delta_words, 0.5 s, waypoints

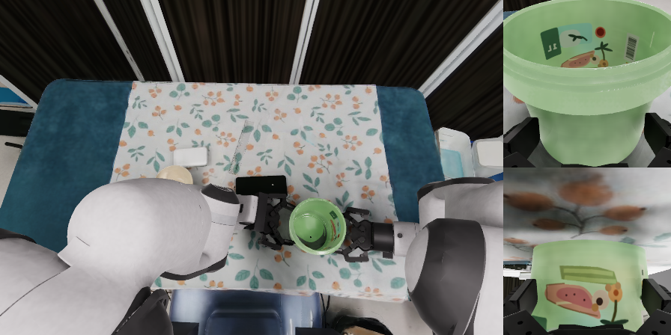R 234 784 109, -90 41 15, -16 1 -99, 85. L 124 766 125, 90 42 -13, -15 2 -99, 85. Camera 828, 1 93 36, 100 -1 0

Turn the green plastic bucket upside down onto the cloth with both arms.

R left 23 up 58 away 3 tipnear 7 cw 1 tipleft 10 L right 27 up 40 near 4 tipnear 10 cw 1 tipright 8 close 1
